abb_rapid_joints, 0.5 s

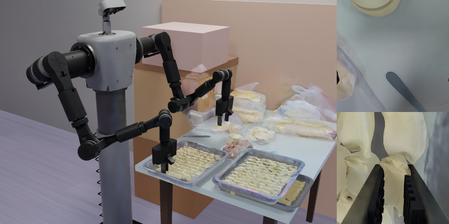R joints -63 90 56 -89 16 112 40, 437 -127 40, 0 0 -100, -6 -100 0, 12. L joints -110 -92 102 -109 -5 131 -14, 473 420 122, -3 -1 -100, -3 -100 1, 80. Camera 1325 -1425 912, -52 78 -34, 83 56 0
T_ROB_R: MoveAbsJ [-63.0,90.0,56.0,-89.5,15.9,111.6,40.1], vmax, fine, tool0;
T_ROB_R: g_MoveTo 12.0;
T_ROB_L: MoveAbsJ [-110.3,-91.7,102.4,-109.1,-5.0,131.1,-14.3], vmax, fine, tool0;
T_ROB_L: g_MoveTo 80.0;

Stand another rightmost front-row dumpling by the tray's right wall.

T_ROB_R: MoveAbsJ [-63.2,89.2,56.0,-89.9,16.3,111.5,39.7], vmax, fine, tool0;
T_ROB_R: g_MoveTo 9.0;
